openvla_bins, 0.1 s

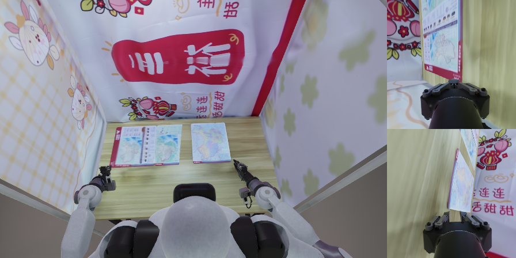R 231 188 1262, -34 -43 84, -19 -84 -51, 27. L -463 205 1261, -4 -30 95, 5 95 30, 0. Camera 1203, 0 -55 -84

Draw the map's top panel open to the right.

124 127 111 136 127 132 127 130 134 113 127 129 128 0
